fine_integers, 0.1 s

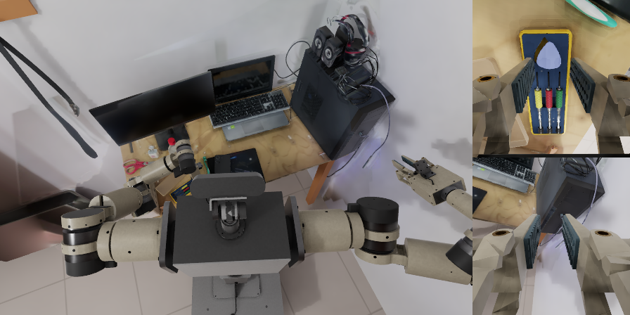R 174 -517 509, 79 4 -62, 31 -88 35, 21. L 358 172 52, 0 0 -100, -82 -58 0, 35. Camera -188 -18 1236, 49 -1 -87, -5 -100 -2
17390,-51664,50881,25915,6648,12725,2113,35836,17228,5206,-27895,14412,39,3497

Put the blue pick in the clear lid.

17390,-51664,50881,25915,6648,12725,1983,35922,17319,4308,-27899,14411,52,2660
